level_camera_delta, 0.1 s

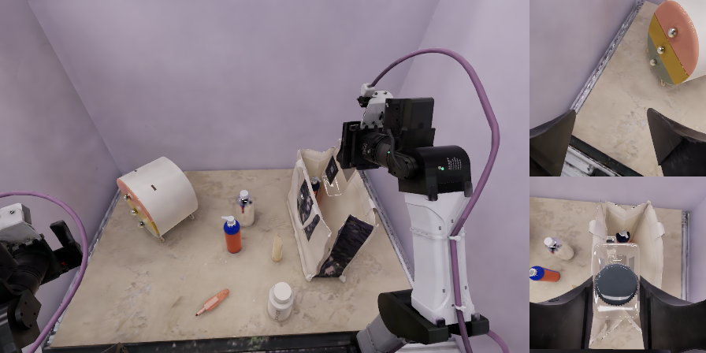R 212 384 454, -14 48 87, 99 1 15, 44. L -455 510 253, -47 43 78, 86 0 51, 87. Camera 839, 1 71 70, 100 -2 0

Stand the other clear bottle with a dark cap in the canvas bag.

R506473519515499500456 L500500500
